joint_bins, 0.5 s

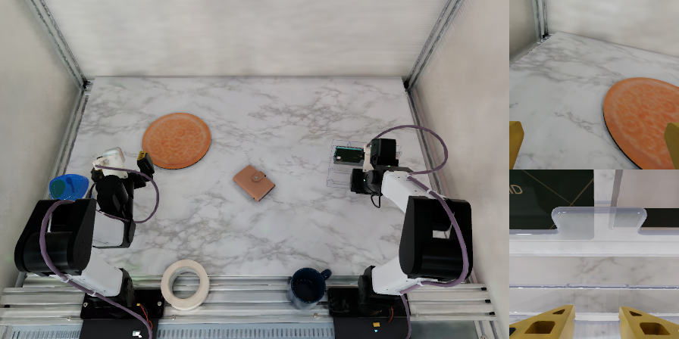R joints -4 86 42 -19 0 1, 324 -336 31, 43 -5 -90, -12 -99 0, 28. L joints 2 89 11 68 -9 -9, 363 337 107, 97 18 -18, 20 -97 13, 93. Camera -164 -6 944, 51 -2 -86, -1 -100 1

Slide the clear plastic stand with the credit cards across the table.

129 128 128 128 129 127 110 128 128 128 128 128 128 255
